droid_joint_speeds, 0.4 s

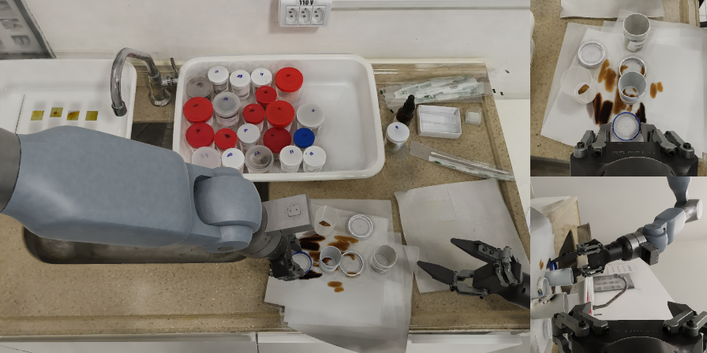R joints -134 0 54 98 -58 36 74, 325 -243 147, 37 92 15, 3 -17 99, 102. L joints 119 74 -72 -115 -101 23 4, 349 -57 16, 3 -38 -93, -100 -8 0, 40. Camera 121 6 836, 43 -1 -90, -1 -100 0

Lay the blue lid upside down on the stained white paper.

[0.00, 0.00, 0.00, 0.00, 0.00, 0.00, 0.00, 0.00, -0.25, -0.10, -0.06, -0.07, -0.05, 0.12, 0.17, 0.51]
